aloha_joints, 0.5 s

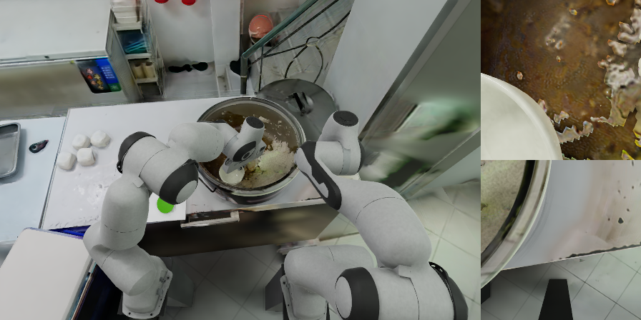R joints 6 -35 -9 -156 -6 121 47, 344 -323 577, -1 0 -100, -1 -100 0, 46. L joints -39 27 1 -115 3 131 -35, 445 -39 372, -13 16 -98, 63 -75 -20, 3. Camera -165 -37 1478, 50 0 -86, 4 -100 2
[-0.685, 0.478, 0.019, -2.014, 0.044, 2.295, -0.614, 0.04, 0.105, -0.619, -0.149, -2.726, -0.103, 2.108, 0.826, 0.59]

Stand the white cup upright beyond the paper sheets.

[-0.619, 0.414, 0.047, -1.805, 0.046, 2.021, -0.511, 0.00, 0.105, -0.619, -0.149, -2.726, -0.103, 2.108, 0.826, 0.60]
